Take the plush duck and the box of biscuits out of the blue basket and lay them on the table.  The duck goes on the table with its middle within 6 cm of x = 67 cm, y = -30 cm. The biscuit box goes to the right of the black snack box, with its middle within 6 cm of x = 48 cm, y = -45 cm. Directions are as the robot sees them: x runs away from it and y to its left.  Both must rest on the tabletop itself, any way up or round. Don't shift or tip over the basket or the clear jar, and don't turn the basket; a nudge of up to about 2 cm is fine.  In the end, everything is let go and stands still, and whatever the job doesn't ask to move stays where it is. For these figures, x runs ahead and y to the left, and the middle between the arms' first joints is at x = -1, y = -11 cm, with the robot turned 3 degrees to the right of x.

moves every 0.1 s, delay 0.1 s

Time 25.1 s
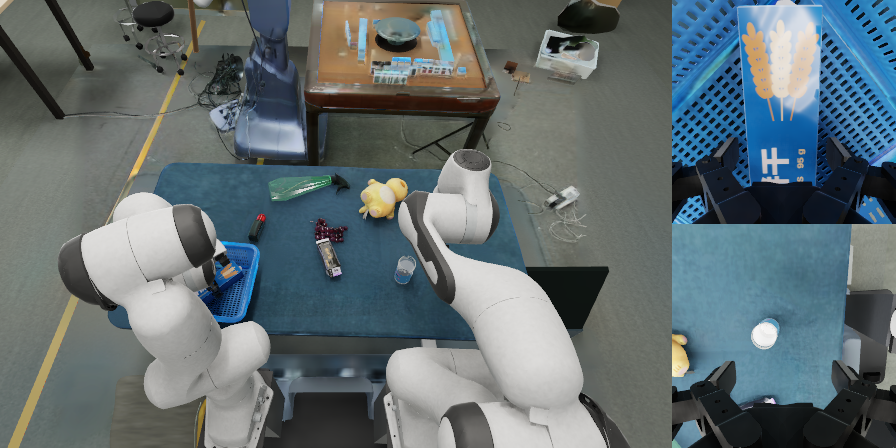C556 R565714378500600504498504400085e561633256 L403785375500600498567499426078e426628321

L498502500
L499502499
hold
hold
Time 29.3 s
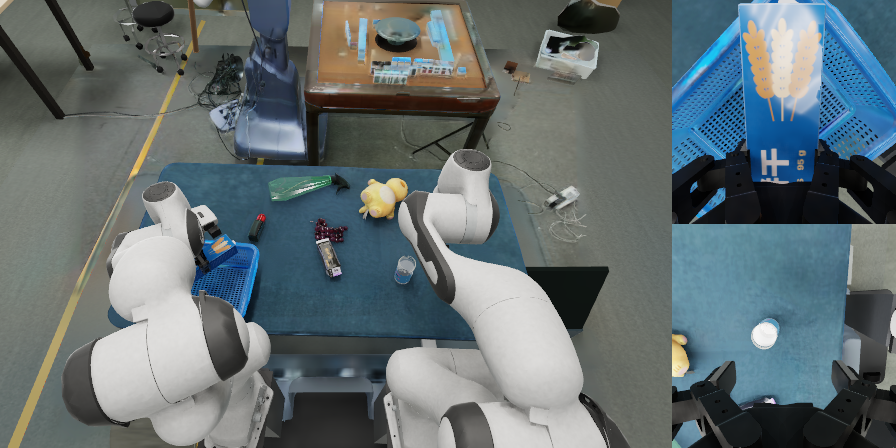C556 R565714378500600504498504400085e561633256 L405745377499600499567500426045e446626280

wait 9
R508500497 L507501501500502500490
R515500494 L516501503500504500490
R530500488 L535501507500509500490
R544500482 L552501512501513500490
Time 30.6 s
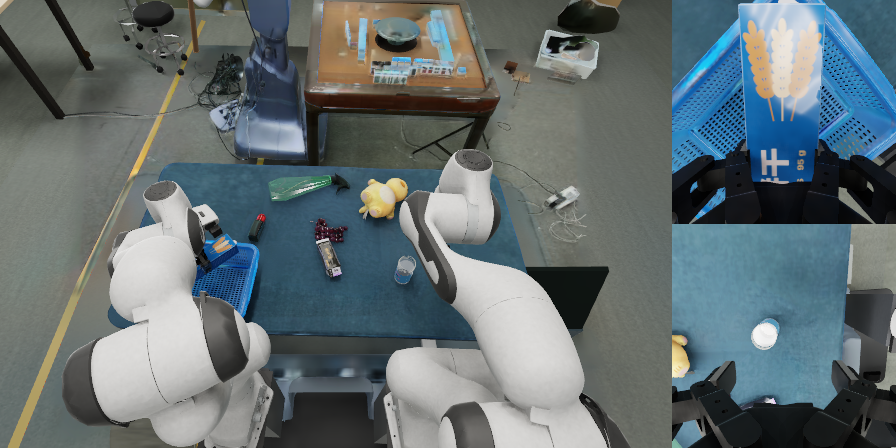C556 R566714378499600504498504400085e561633256 L407745377499600499566500425045e446627280

R554500477 L570500515501518500490
R557500474 L581499517501521500490
R553500474 L586499518501522500490
R548500475 L587499519501522500490
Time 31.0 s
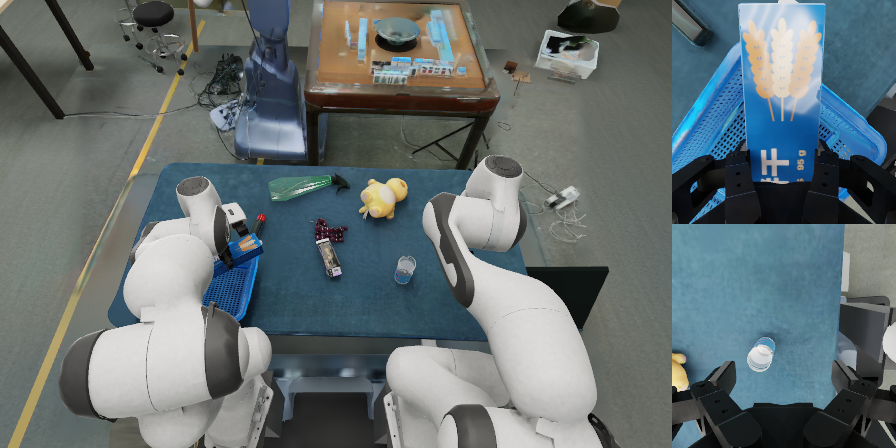C556 R581713373499600504497504400085e561634253 L426746381499600499552500414045e445627279

R537501480 L586499521501522500490
R528501484 L586500525501522500490
R516501488 L587502527500522499490
R509501491 L589504529499521499490
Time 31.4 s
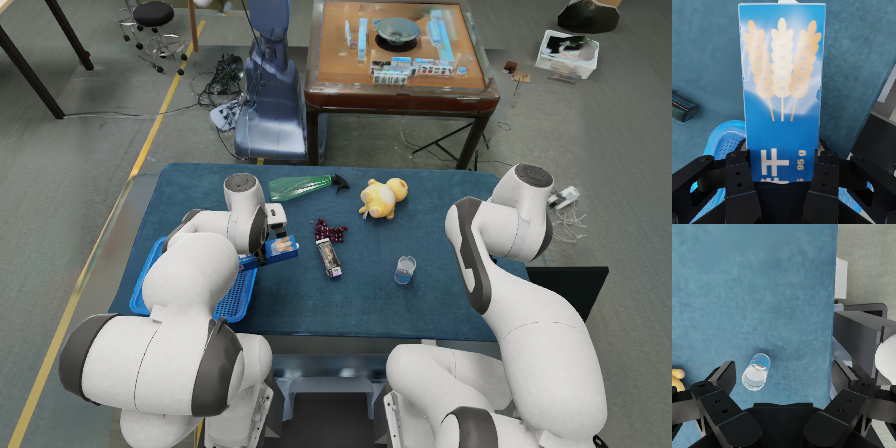C556 R591713369499600505496504400085e560636251 L450745385498600501530501405045e444626280

R505501493 L590505530499521498490
R504501493 L591506531499521498490
R504501493 L592507531499522498490
R503501494 L592507531499522499490
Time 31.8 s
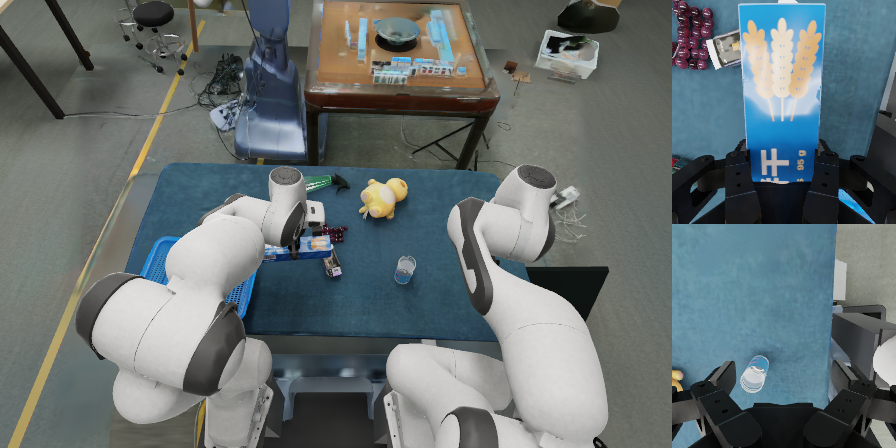C556 R592713368499600504497504400085e560636250 L475744390499600501508501400045e445625291

R502501496 L591507532499522499490
R501500498 L592507532499522499490
L592508532499522499490
L593508532499522500490
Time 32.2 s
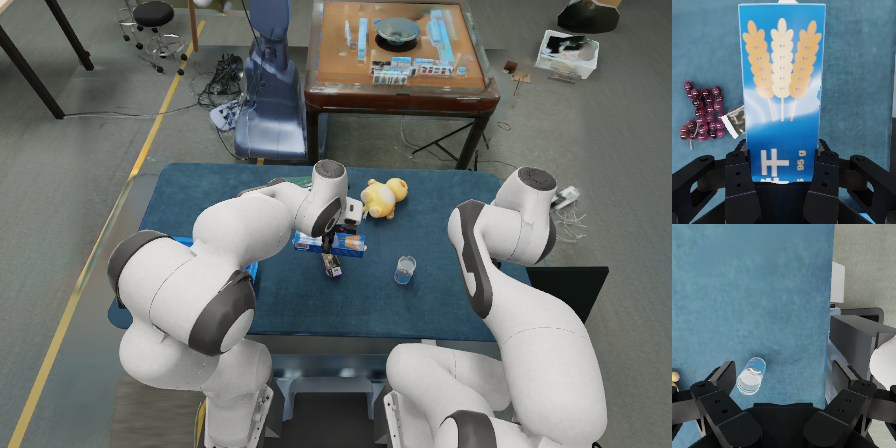C556 R593713367500600504498504400085e559637250 L500744396499600502485501401045e447625306

L593509531498522500490
L593509530498522500490
L594509530498522500490
L594509530498521500490
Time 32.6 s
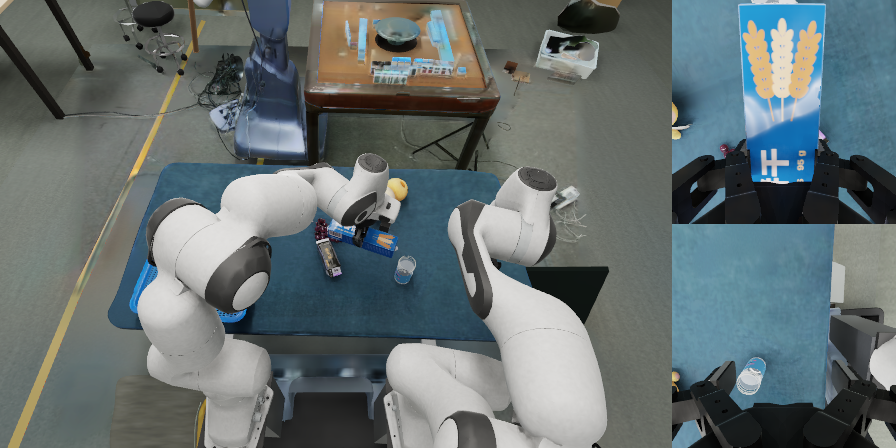C556 R593713367500600504498504400085e559637249 L525744402500600502462502408045e452630323

L594511531498520501490
L594513531498520501490
L593522532498522501490
L592530532498524500490
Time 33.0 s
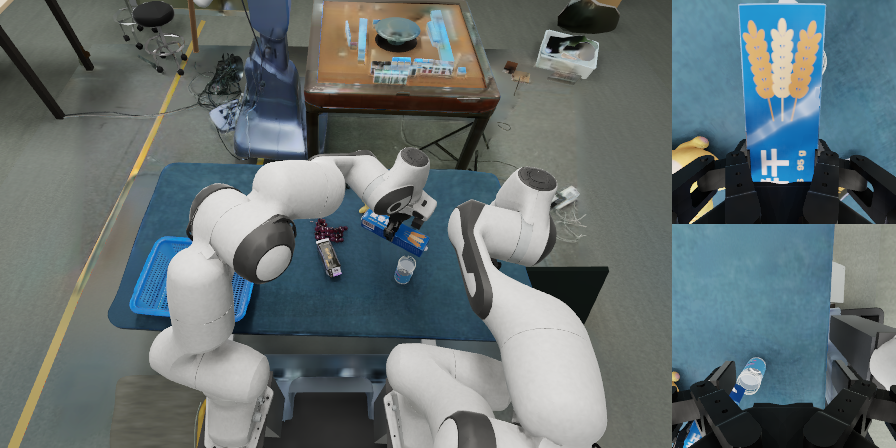C556 R593713367500600504498504400085e559637249 L550745408500600502444502417045e461640339

L583548531498527500490
L574563530499529501490
L559576527499527501490
L547583523499525501490
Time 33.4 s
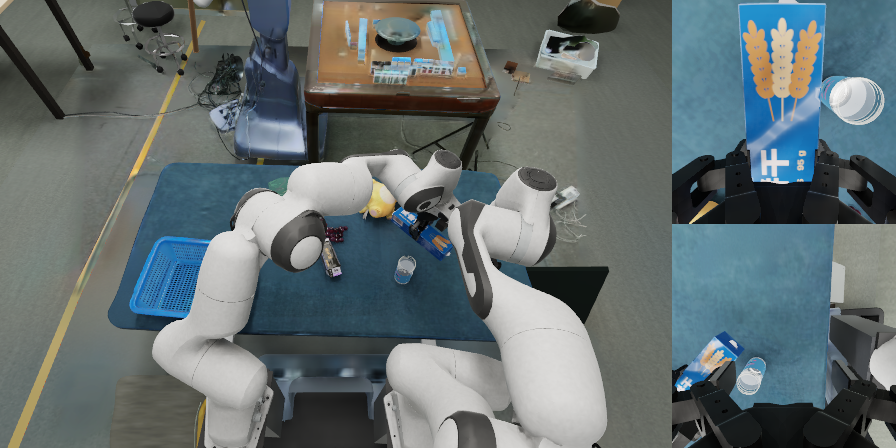C556 R593713367500600504498504400085e559637249 L572754413501600501425501434045e474656351

L534578520500517501490
L525569517501511501490
L518553515502507500490
L515539514503505499490
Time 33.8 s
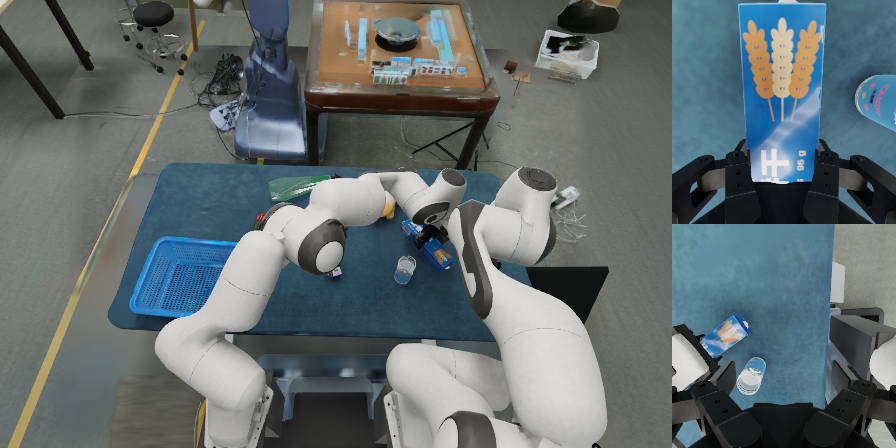C556 R593713367500600504498504400085e559637249 L580776415499600498416498446045e484674357

L512528512503504499490
L510522511503503499490
L509516510503503499490
L509512509503503499490
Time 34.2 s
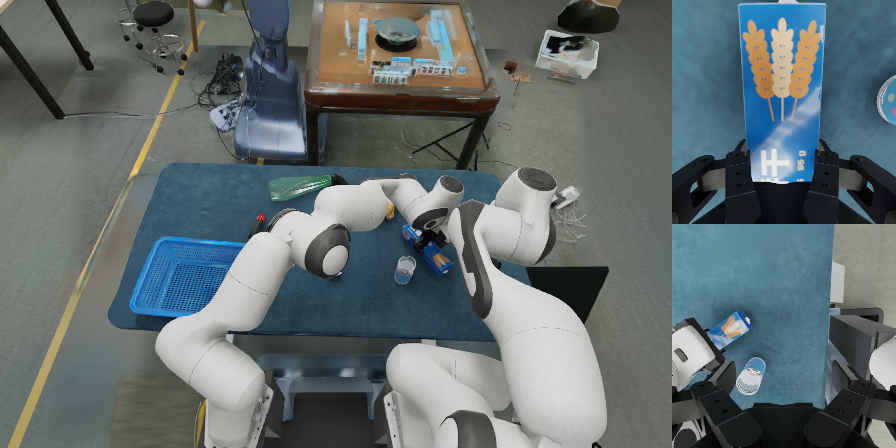C556 R593714367500600504498504400085e559637250 L581783416499600497415498447045e486680358

L509510508504503499490
L509509507504503499490
L508508506503503499490
L508508506503503499490
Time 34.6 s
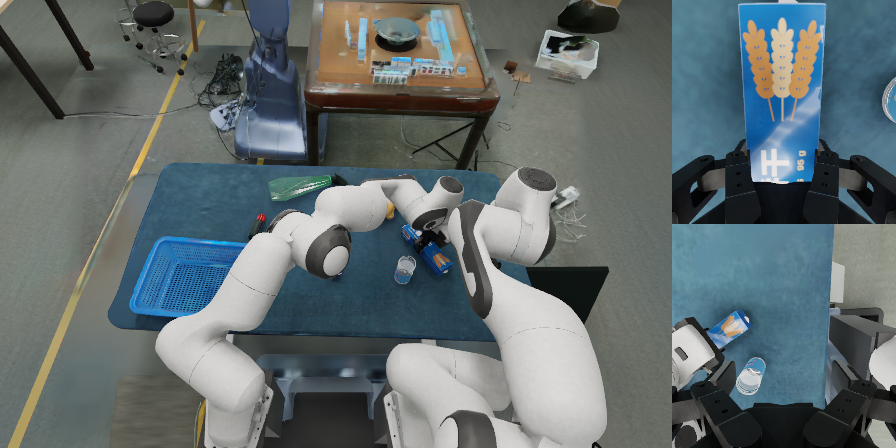C556 R593714367500600504498504400085e559637250 L581784417499600498415498447045e486681358

L506508505503503500490
L505506504
L503504503
L501501502
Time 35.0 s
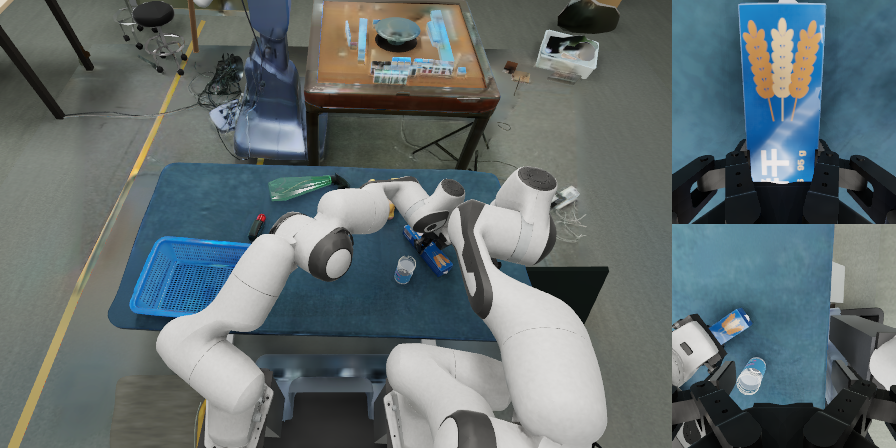C556 R593713367500600504498504400085e559637250 L583786418499600501414500449045e488683358

hold
hold
hold
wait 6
L498501500499499500533
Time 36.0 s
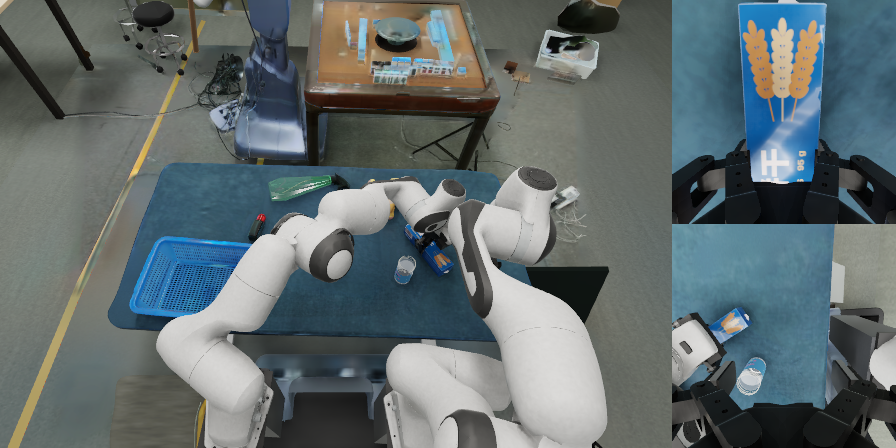C556 R593713367500600504498504400085e559636250 L584786418500600501413500450045e488684358

L498501500499499500533
L498501500499499500533
L500499499499499499526
L502497497499499499517
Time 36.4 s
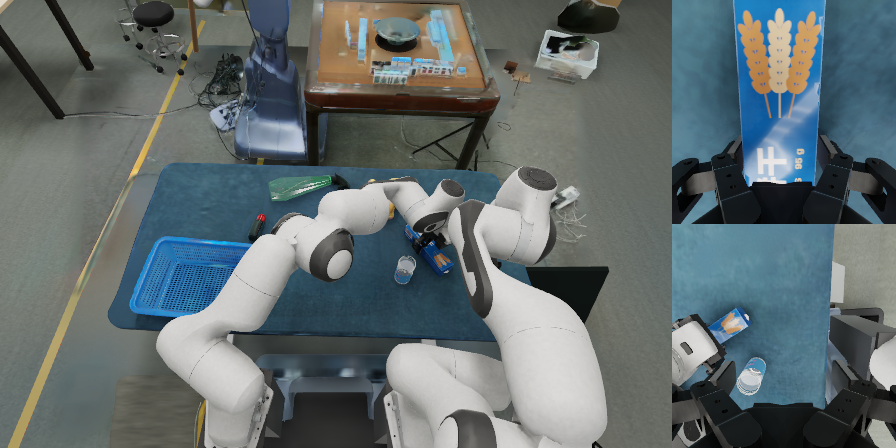C556 R593713367500600504498504400085e559636250 L582787419499600501414500449066e488684358

L503495497500500499508
L504496497
L503496497
L502496497
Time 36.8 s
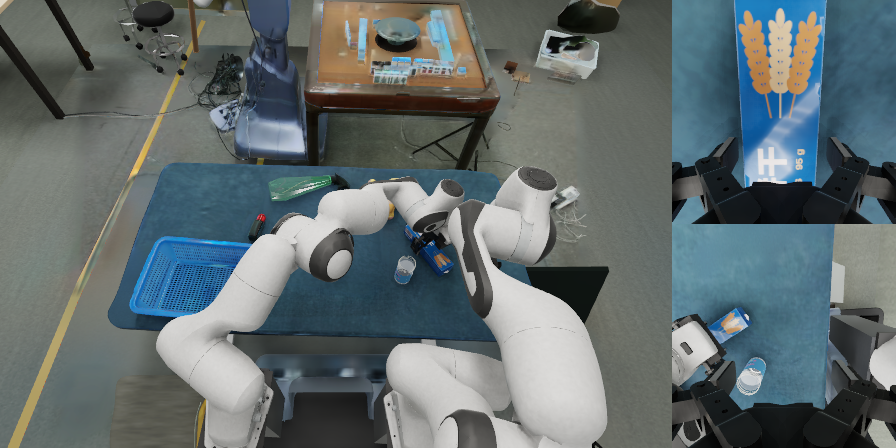C556 R593713367500600504498504400085e559636250 L583787419500600501414500450078e488684358

L500497498
L499497499
L498498500
L498499499
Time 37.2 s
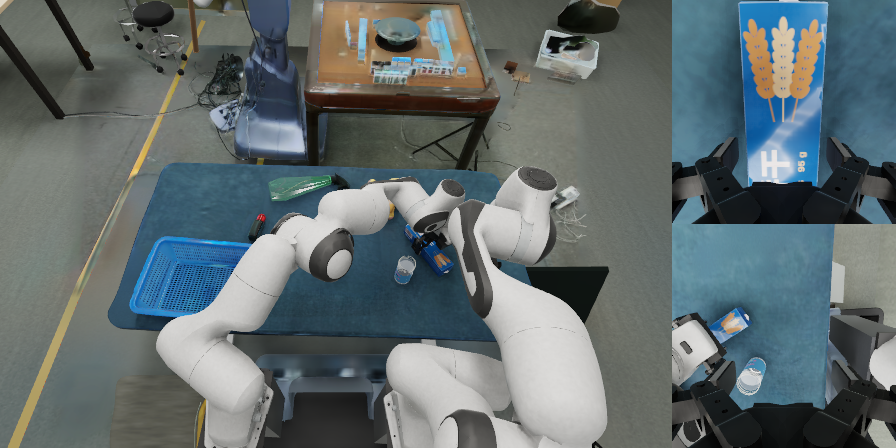C556 R593713367500600504498504400085e559636250 L584786418500600501414501450078e488684358

L498493499
L498487499
L498472498
L497460497
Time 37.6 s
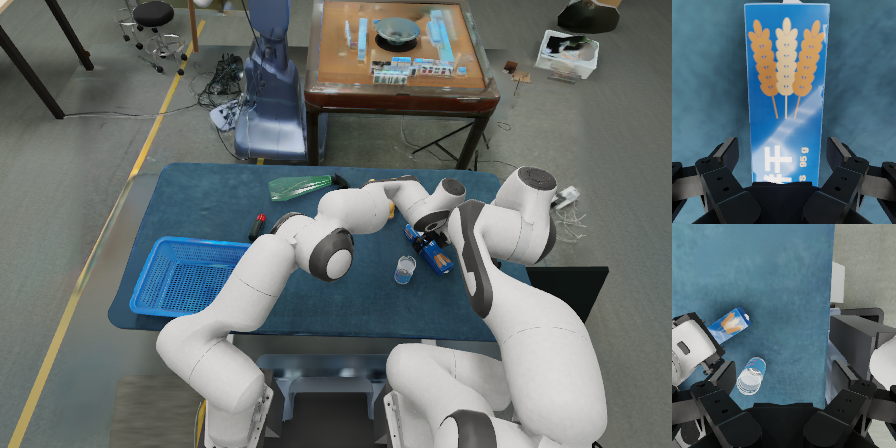C556 R593713367500600504498504400085e559636250 L584784419501600502414502449078e488683358

L495448496
L493442495
L492447494498500502500
L492454494498501502500
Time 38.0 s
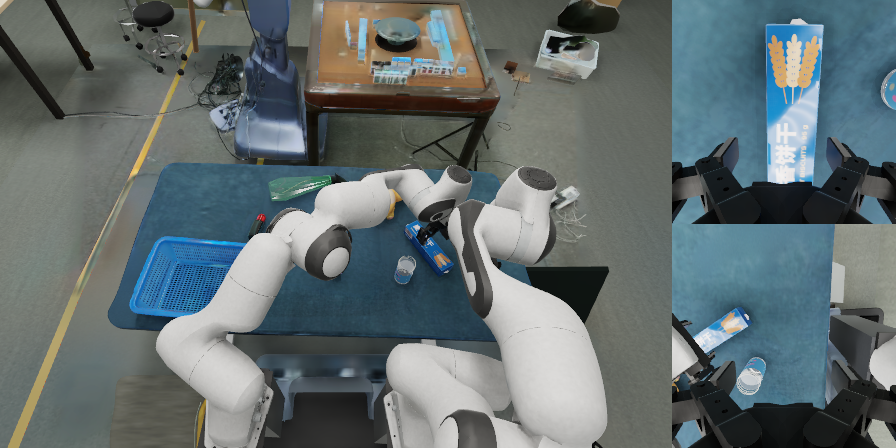C556 R593713367500600504498504400085e559636250 L585770420502600503414503449078e486677356

L492469493497501502500
L493480493497501502500
L493491494497502502500
L494498495497502502500
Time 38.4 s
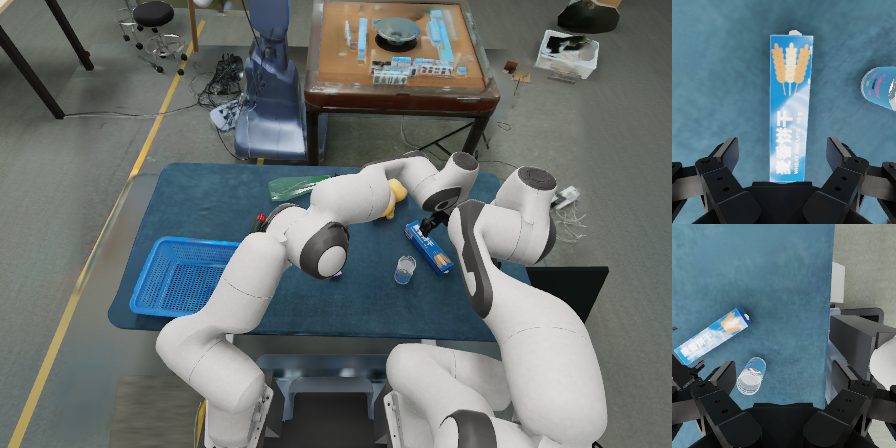C556 R593713367500600504498504400085e559636250 L585759419501600503415502448078e485671355

L495501495497502501500
L495502495497502501500
L496502496498502501500
L496501496498502501500
L497501496498502501500
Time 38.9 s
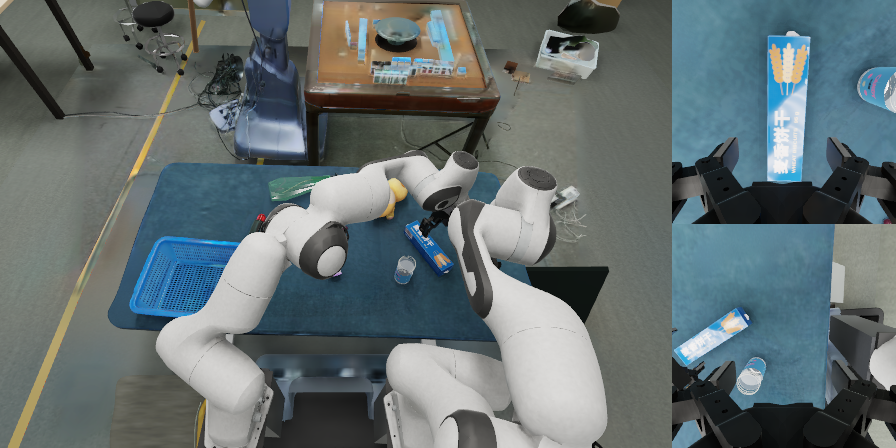C556 R593713367500600504498504400085e559636250 L584759419501600502415501448078e485671354

L497500497
L498499499
hold
hold
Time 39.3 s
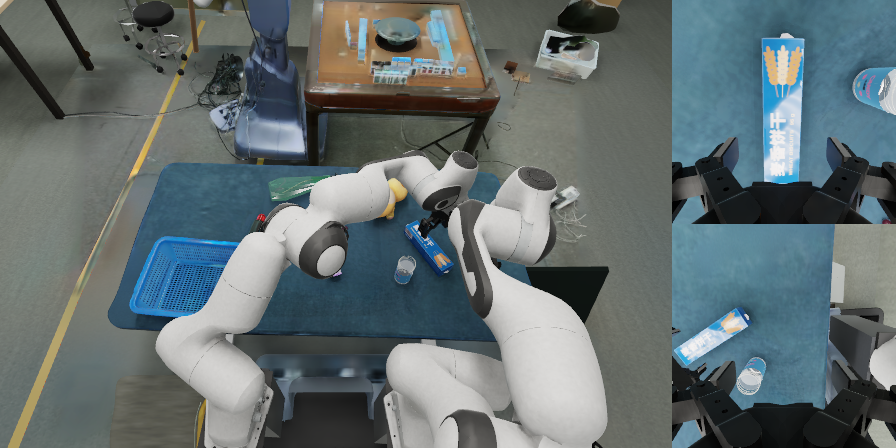C556 R593713367500600504498504400085e559636250 L583759418500600500414500449078e485671355

hold
hold
hold
hold
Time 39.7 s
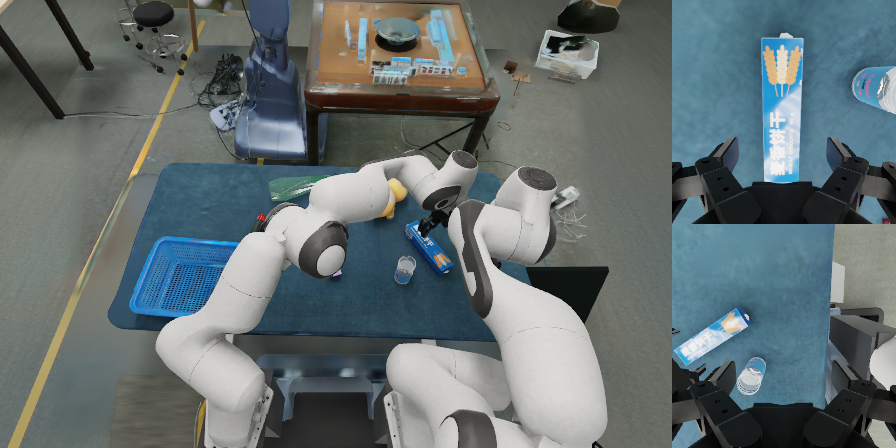C556 R593713367500600504498504400085e559636250 L583759418500600500414500449078e485671355

hold
hold
hold
hold
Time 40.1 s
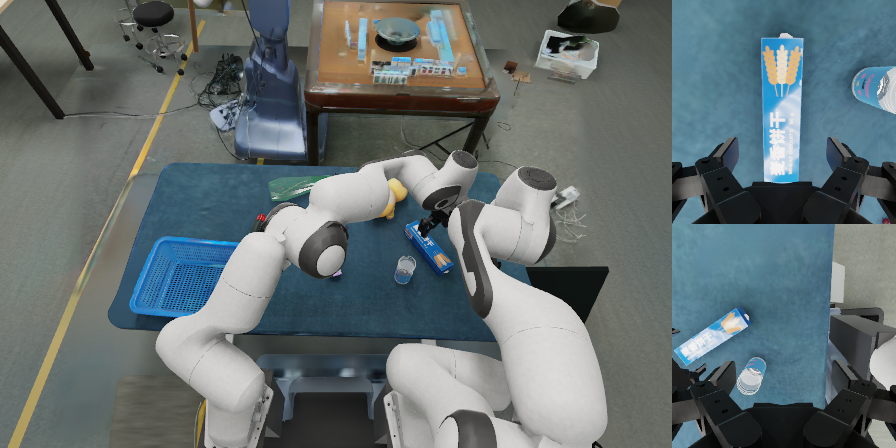C556 R593713367500600504498504400085e559636250 L583759418500600500414500449078e485671355

hold
hold
hold
hold
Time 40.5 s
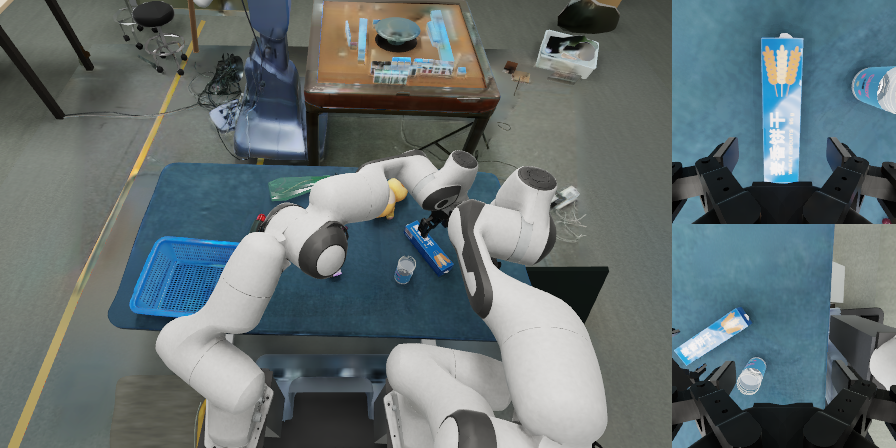C556 R593713367500600504498504400085e559636250 L583759418500600500414500449078e485671355

done
